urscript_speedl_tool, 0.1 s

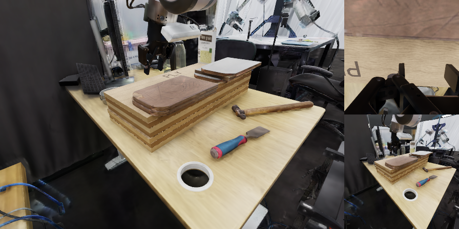R -74 159 600, -26 94 23, -68 -1 -73, 61. Camera 357, -2 50 86, 100 4 0

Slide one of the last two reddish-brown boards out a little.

speedl(in_tool([0.014, 0.002, 0.028, 0.00, 0.00, 0.00]), a=5)
rq_move(81)
